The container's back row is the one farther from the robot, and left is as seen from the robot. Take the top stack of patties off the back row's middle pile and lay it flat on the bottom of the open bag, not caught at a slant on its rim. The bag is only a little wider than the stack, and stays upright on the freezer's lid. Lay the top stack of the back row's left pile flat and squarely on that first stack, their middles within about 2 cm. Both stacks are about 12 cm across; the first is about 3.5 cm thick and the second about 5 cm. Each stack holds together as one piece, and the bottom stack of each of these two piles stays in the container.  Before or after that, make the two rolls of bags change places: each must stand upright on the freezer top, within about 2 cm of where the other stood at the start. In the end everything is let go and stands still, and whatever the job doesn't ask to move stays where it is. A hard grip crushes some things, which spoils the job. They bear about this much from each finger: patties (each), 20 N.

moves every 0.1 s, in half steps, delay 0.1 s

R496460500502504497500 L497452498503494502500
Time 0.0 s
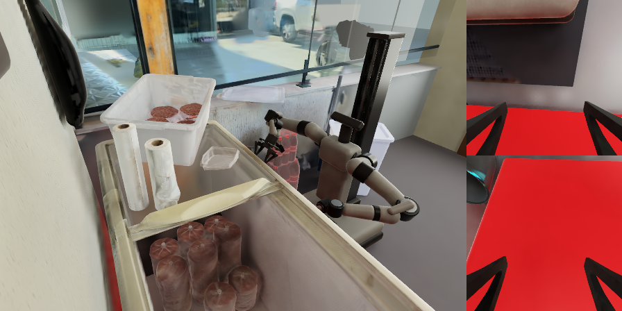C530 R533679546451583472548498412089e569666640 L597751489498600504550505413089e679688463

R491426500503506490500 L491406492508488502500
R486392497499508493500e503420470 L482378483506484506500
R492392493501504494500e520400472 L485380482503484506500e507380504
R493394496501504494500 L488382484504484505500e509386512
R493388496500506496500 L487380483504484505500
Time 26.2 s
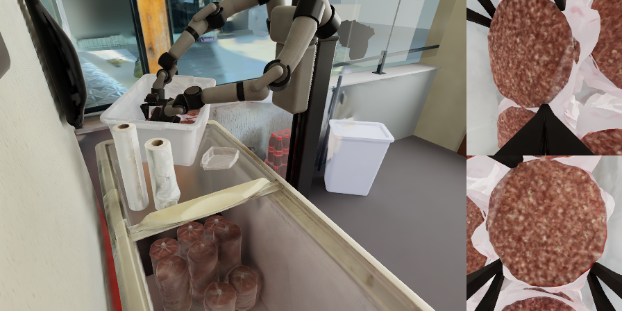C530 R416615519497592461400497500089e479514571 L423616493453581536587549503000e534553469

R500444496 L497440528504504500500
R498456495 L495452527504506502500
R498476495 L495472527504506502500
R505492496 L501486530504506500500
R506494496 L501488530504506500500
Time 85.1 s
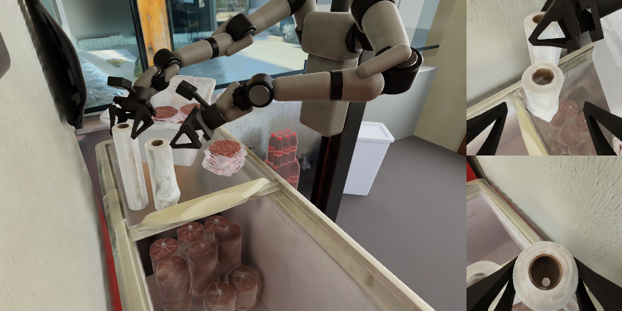C530 R426575405478556420403499526058e504522495 L460577405415553509510500599089e583531394

R502506501500500500504
hold
hold
R501488498
R500474500
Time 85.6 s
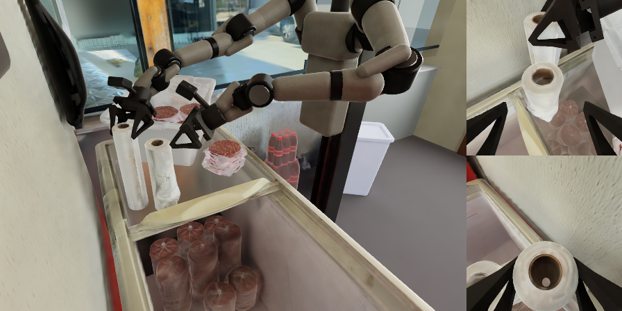C530 R426575405478556420403499526058e504521495 L460577405415553509510500599089e583531394

R501462498
R496446498
R497424496
R495410497
R493396501e503454513
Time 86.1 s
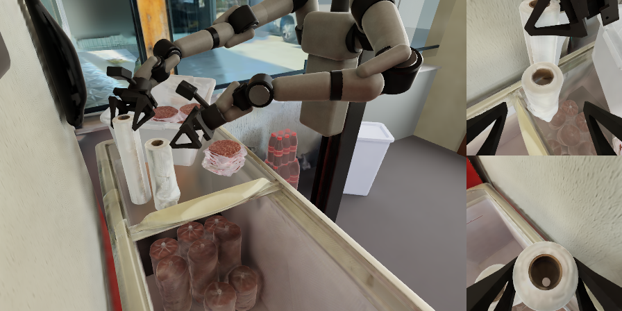C530 R428567404480557420403501525058e506514494 L460577405415553509510500599089e583531394

R495390502e501456516
R494382504
R494376504
R498370499
R498372499
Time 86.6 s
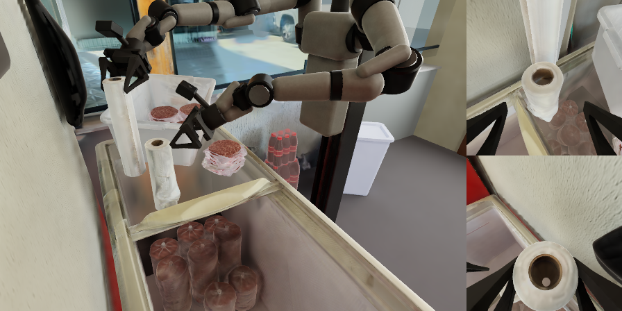C530 R427542405479557420403501526058e508503495 L460577405415553509510500599089e583531394

R503382508
R511388510
R508422533
R502458532
R484472557e492480554
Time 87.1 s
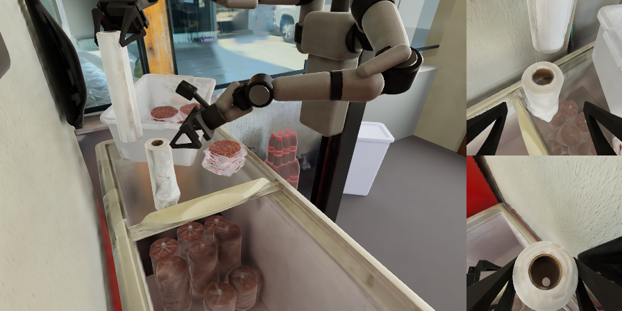C530 R430520408482557420403502523058e510493498 L460577405415553509510500599089e583531394

R480476575500504504500e476492587
R483476586
R483478590498504504500
R487484583
R487486556498504504500
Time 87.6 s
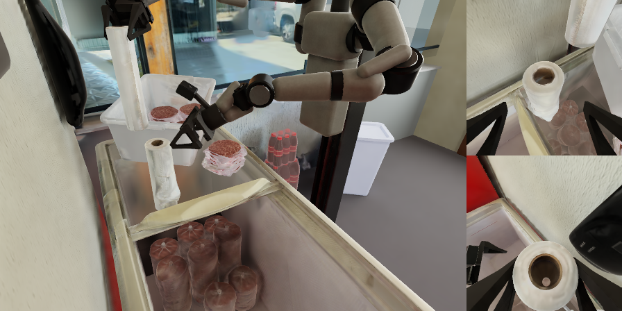C530 R428519424482557420403502523058e506491515 L460577405415553508510500600089e583531394

R490488542498504504500
R495488536
R500490531
R493488532
R491490531
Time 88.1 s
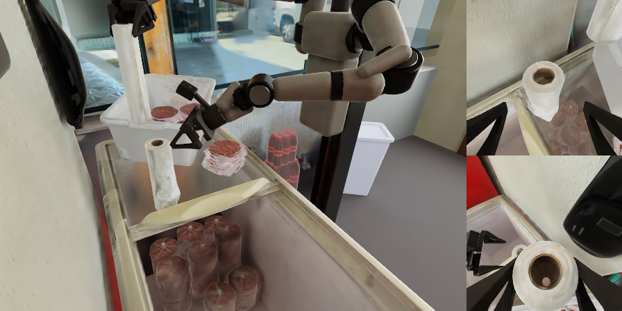C530 R428518433481557420403502524058e505490526 L460577405415553508510500600089e583531394

R494490521
R496490516
R499490515
R498490517
R495488518
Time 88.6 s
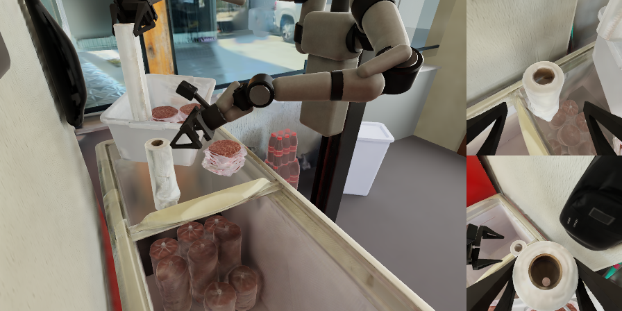C530 R427518438481558421403502524058e506489530 L460577405415553508510500600089e583531394

R496488512
R497490505
R500490500
R501490498
R500490500
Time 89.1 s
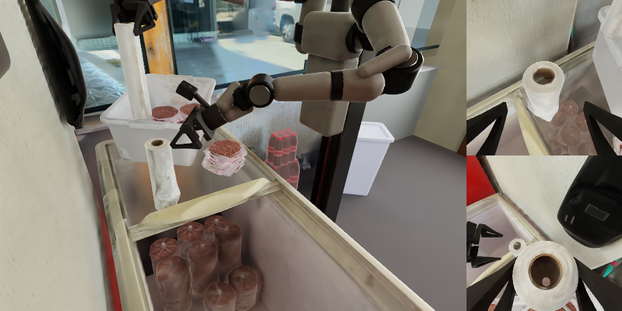C530 R427518440480558421403501525058e506489531 L460577405415553508510500600089e583531394

R499488502
R499490502
R500494500
hold
hold
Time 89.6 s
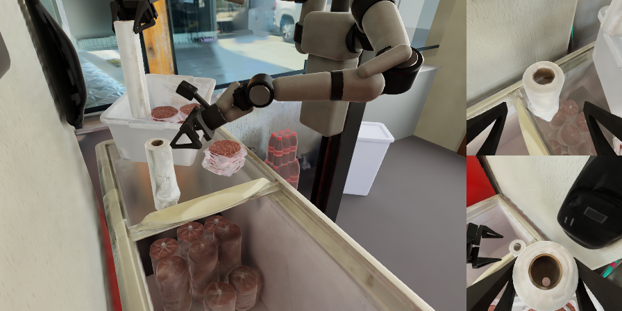C530 R427517440480557420403501525058e506489532 L460577405415553508510500600089e582531394

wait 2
L478516500
L457530500
L451532508500500500500
L455528517
L471516512
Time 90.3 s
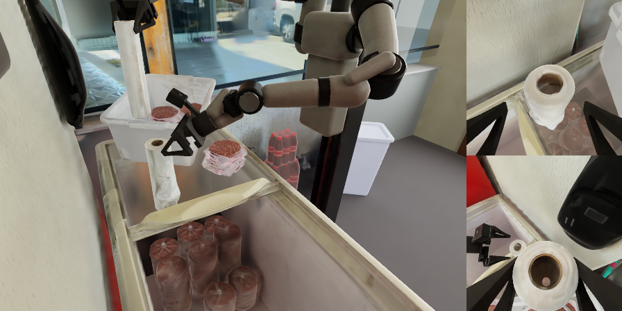C530 R427517440480557420403501525058e506489532 L453582404416553506508500600089e576535396

L477514506
L476516503
L474516507
L483508511
L486506509
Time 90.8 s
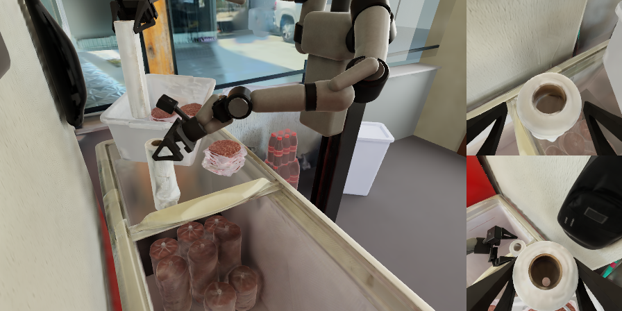C530 R427517440480557420403501525058e506489532 L448586405416553507508500600089e570538400

L486508502
L486510502
L487506507
L488504505
L488506505
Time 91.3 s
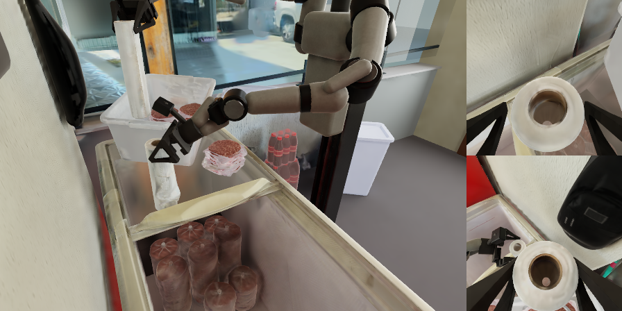C530 R427517440480557420403501525058e506489532 L445587405416554507508500600089e568539401

L487506503
L488504505
L492502503499502502491
L496500503499502502491
L496500503499502502482
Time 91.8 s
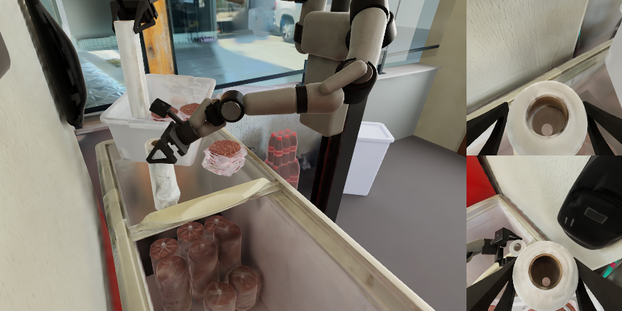C530 R427517440480557420403501525058e506489532 L444588405416554507508500600083e566540403

L496500503499502502482
L497500501499502502482
L497502501500502500482
L499502502500500500491
L500502500500500500491
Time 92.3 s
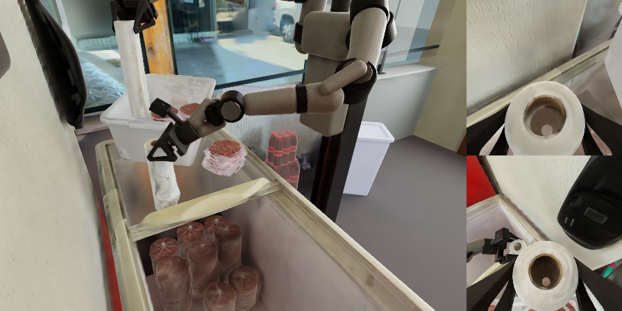C530 R427517440480557420403501525058e506489532 L443588406416553507509500600067e566540403

L499502502500500500491
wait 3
L499490502
L499480502
L501474498
L498464499
L479458496
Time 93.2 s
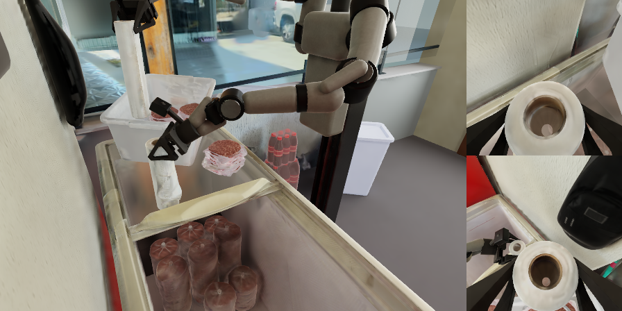C530 R427517440480557420403501525058e506489532 L444588406417555508509499600067e565539403

L461456498
L436462503
L424470508
L420474515
L428472517500502504490
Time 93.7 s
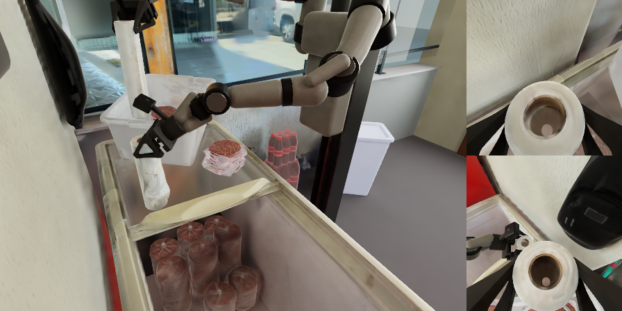C530 R427517440480557420403501525058e506489532 L434586405417556506507500600067e557537409

L443468518501502507490
L456478516501504507490
L466492509499504506490
L476500503
L484498505
